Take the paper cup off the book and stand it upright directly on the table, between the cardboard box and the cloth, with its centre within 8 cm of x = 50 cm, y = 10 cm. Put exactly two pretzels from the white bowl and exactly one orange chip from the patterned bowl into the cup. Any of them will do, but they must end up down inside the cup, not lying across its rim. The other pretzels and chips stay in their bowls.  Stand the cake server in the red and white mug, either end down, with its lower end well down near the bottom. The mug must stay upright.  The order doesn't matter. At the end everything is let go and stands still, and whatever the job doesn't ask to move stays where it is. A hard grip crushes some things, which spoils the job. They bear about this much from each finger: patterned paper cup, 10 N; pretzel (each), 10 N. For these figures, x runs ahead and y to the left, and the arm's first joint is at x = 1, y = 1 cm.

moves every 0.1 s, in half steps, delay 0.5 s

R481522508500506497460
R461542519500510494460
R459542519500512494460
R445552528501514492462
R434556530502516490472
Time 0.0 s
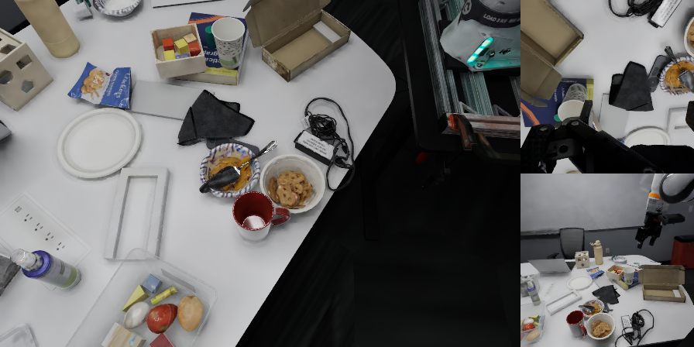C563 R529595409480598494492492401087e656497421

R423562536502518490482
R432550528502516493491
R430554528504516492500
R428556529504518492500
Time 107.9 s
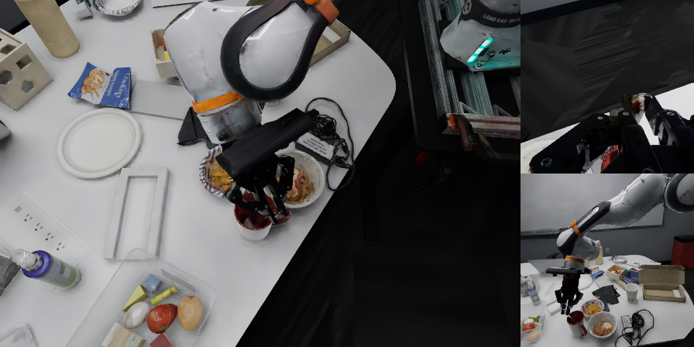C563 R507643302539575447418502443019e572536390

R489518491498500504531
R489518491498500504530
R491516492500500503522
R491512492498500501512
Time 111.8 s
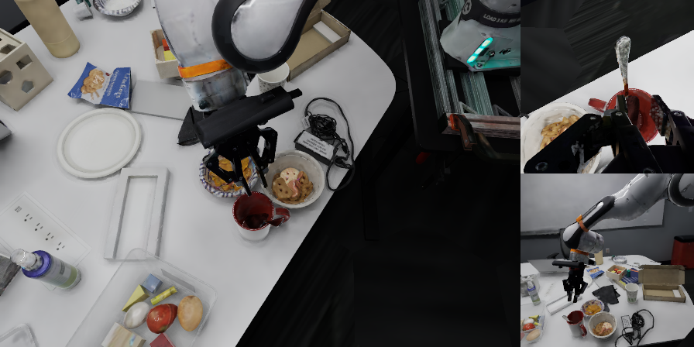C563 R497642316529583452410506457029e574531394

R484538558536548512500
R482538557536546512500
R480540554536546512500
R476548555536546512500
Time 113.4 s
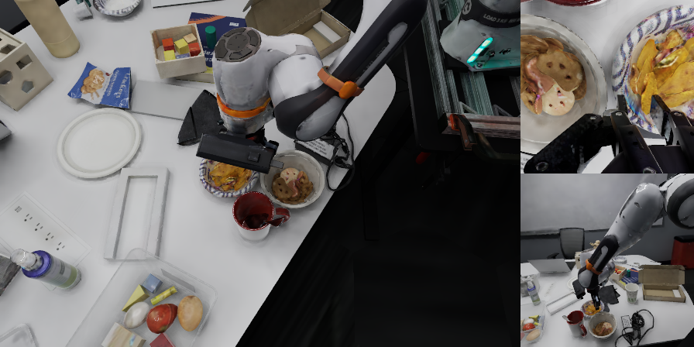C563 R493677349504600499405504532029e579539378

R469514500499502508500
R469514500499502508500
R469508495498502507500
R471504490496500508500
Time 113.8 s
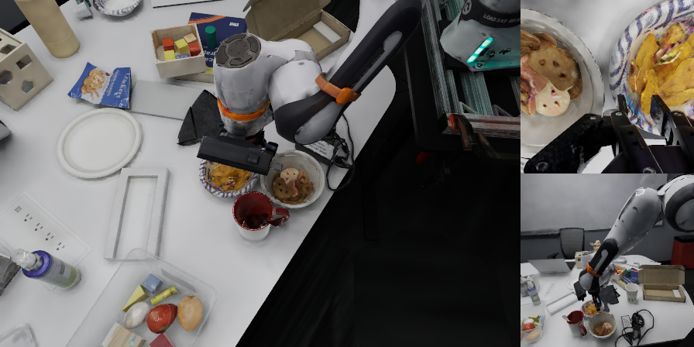C563 R493680351504600500405503532029e578541377

R471500488496500508500
R473498486496500508500
R474496485496500508500
R474496485496500508500
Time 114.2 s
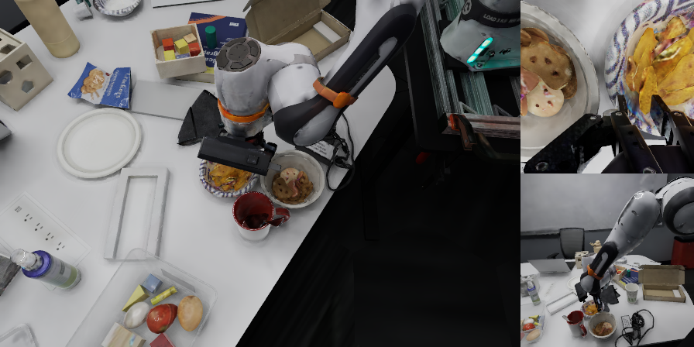C563 R493683352503600501406503533029e578542377

R480498488497500505500
R488500492
R493502495
hold
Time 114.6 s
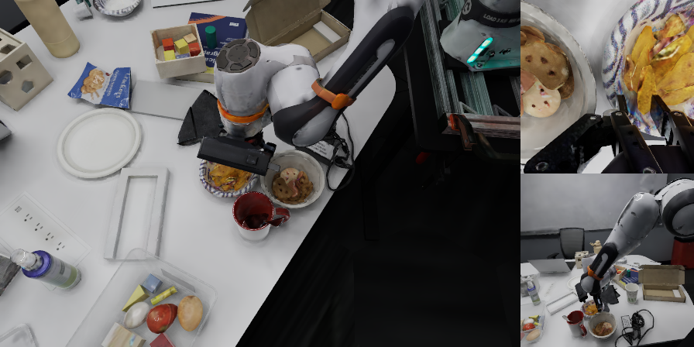C563 R492683353503600501406502533029e577543377

hold
hold
hold
hold
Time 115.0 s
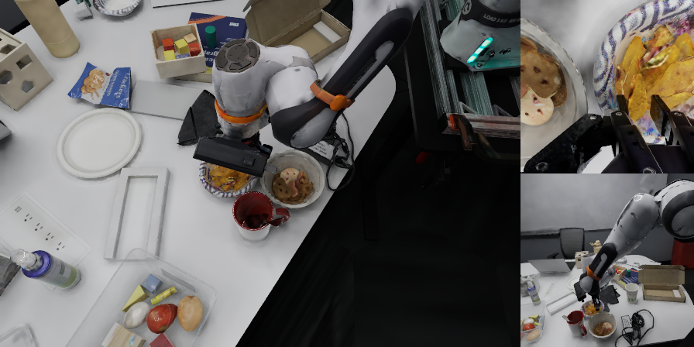C563 R489683351500600500406500533029e577543377

hold
hold
hold
hold
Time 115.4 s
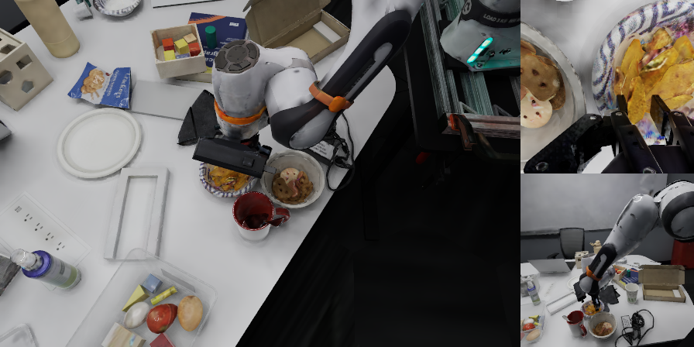C563 R489683351500600500406500533029e577544376

R496510498500494500500
R493520495500488500500
R493520495500490500500
R493528495500492500500
R495528494
R495528494
R496522493
R496522493
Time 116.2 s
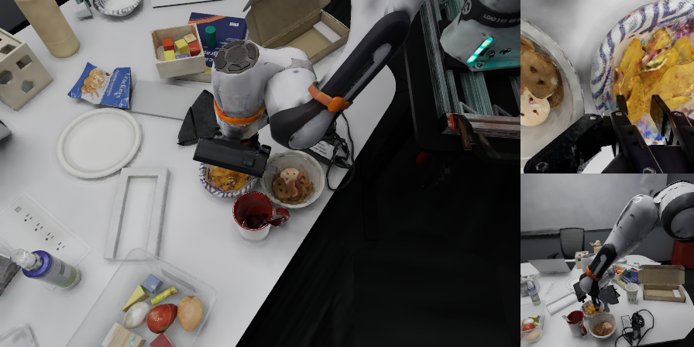C563 R489684351500600500405500530029e577545376

R498520491
R498522491
R498522491
R498516491
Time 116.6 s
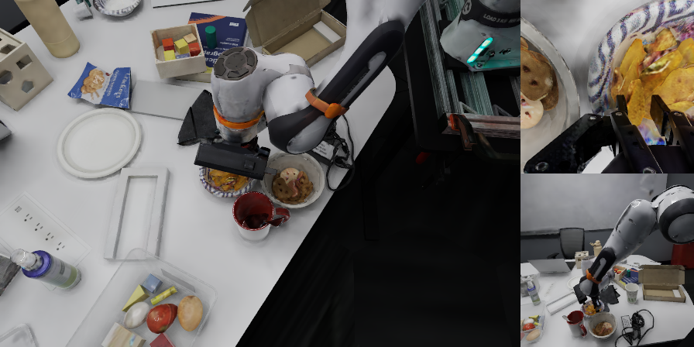C563 R488688352500600501404500528029e576547376

R498512491
R501510492
R502508493
R502508493
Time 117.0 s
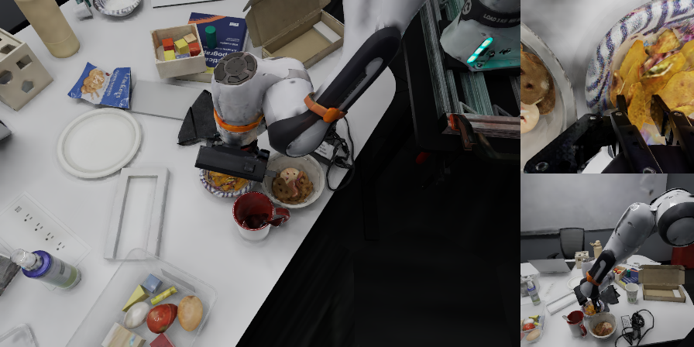C563 R488690351500600501404500527029e575549376

R502508493
R502508493
R503508495
R503506497
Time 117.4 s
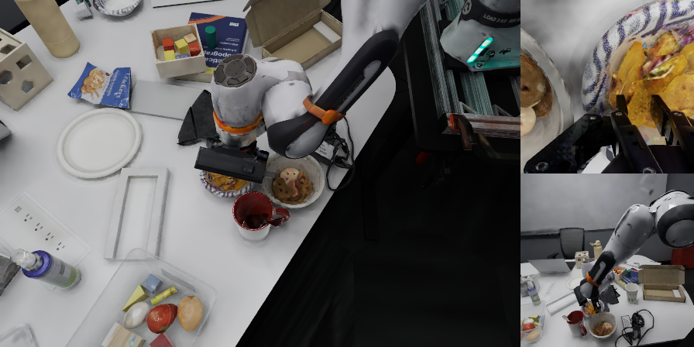C563 R487690351500600501404499527029e575550376

R503506497
R503506497
R503506497
R504506499502500499471
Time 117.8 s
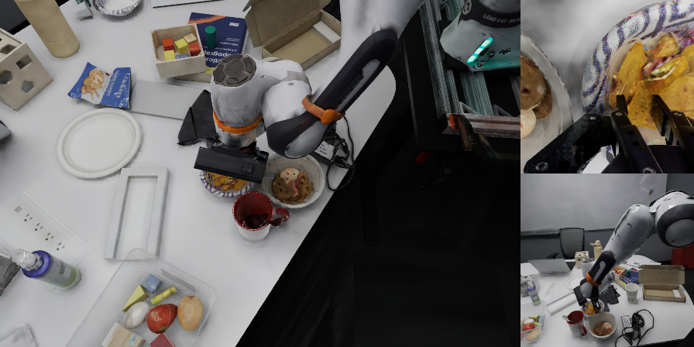C563 R487691351500600500404500528029e574550376

R504506499502500499471
R504506499502500499474
R504506502502500499482
R505508503502500499483
R507508505502500499483
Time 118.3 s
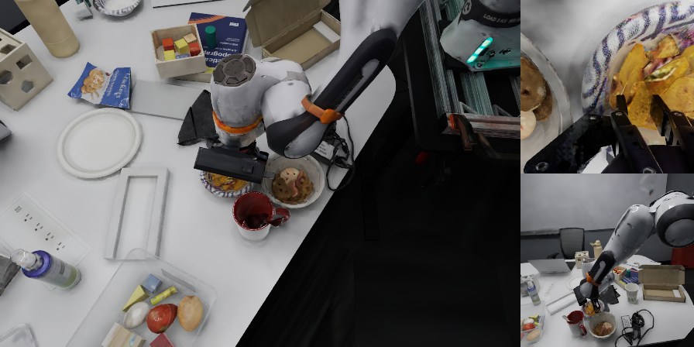C563 R487691351500600499404500528027e574550376

R508510506502500499488
R508510506
R508510506
R508508506
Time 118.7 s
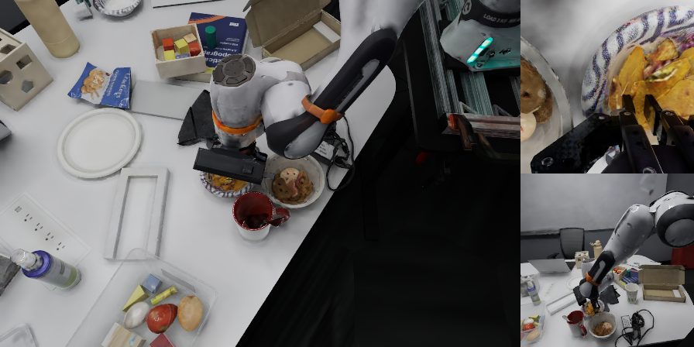C563 R487690350499600499404500527012e574550376

R508508506
R508508506
R508510506
R508510506
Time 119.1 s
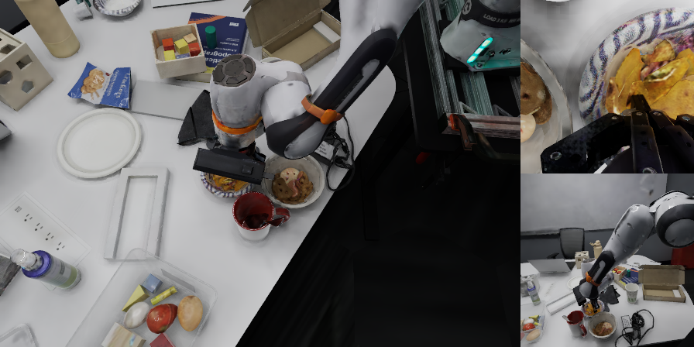C563 R487690350499600499404499527000e574550376

R508510506
R508510506
R508510506
R508510506
R508510506
R508510506
R508510506
R508510506
R508508506
R508490506
R508470506
R506460510503486497540
R504450515503476497540
R504446520503464497539
R505446527503458497529
R509452532502454496520
R512456532503454495511
R512458532503454495500
R513460531503452495500
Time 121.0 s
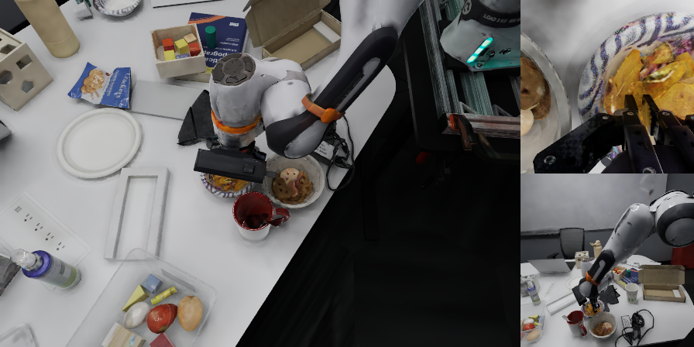C563 R486689349498600499402499520017e574549377

R515462527503458495500
R516462525503466495500
R519466523503478495500
R521468519503488495500
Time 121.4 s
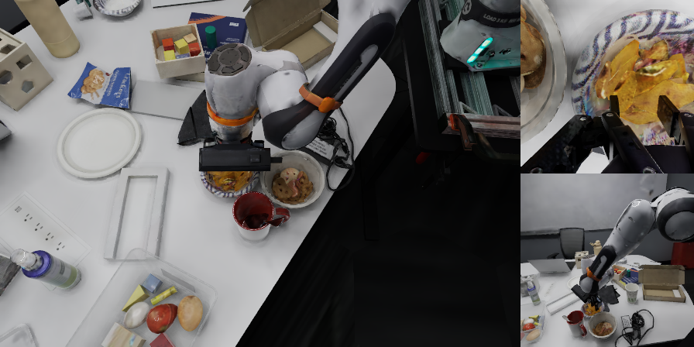C563 R484686352498600499400498498042e573547379

R523472518503494495500
R521472516505496496500
R521472516505496496500
R520472517
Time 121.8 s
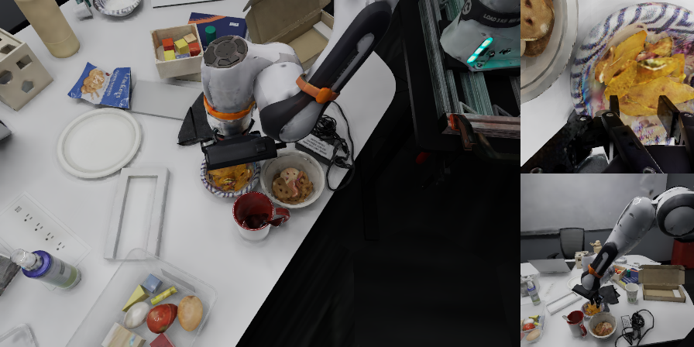C563 R483684353498600499402498478042e572546382

R519474516
R515480511
R509488508
R502498506
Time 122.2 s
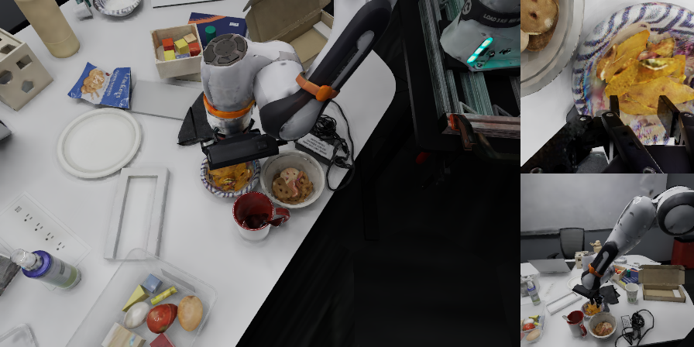C563 R483684354498600499403498475042e572545383

R500504503
R496508501
R494506500
R493506498
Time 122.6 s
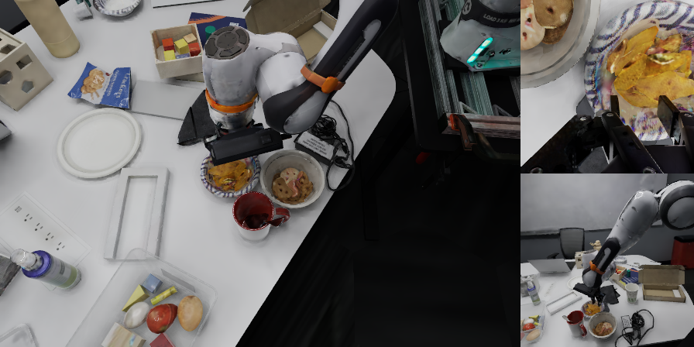C563 R485680355500600500404500473042e573542383

R493504498
R493504498
R493504498
R493504498
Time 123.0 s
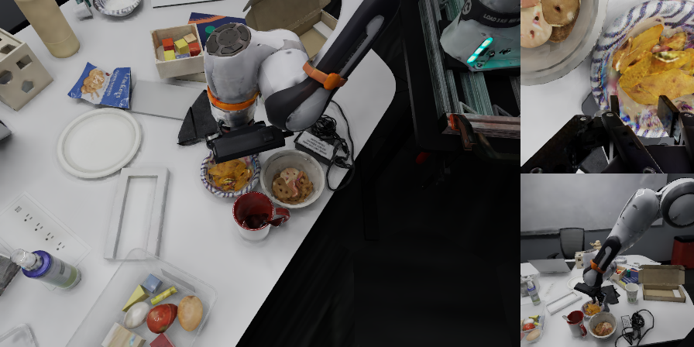C563 R486680356501600500404501473042e573541384

R493504498
R493504498
R493504498
R495504497
R496502498
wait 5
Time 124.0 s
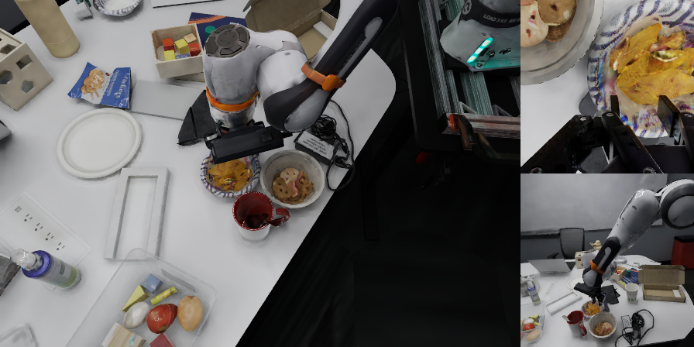C563 R485680356500600500404500473042e573541384

R500500500500510500500
R497502500500520500500
R494502500499532498500
R492504496497540500500
R490506495497546500500
R490506495497548497500
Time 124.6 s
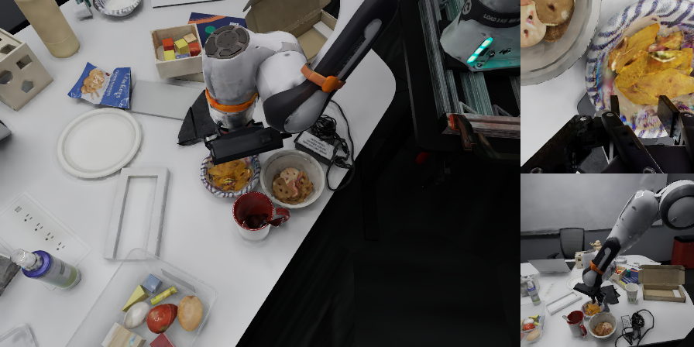C563 R485680356500600500403500474042e573542383

R491506492497548497500
R491506492497548497500
R492504494497542497500
R495504494497536497500
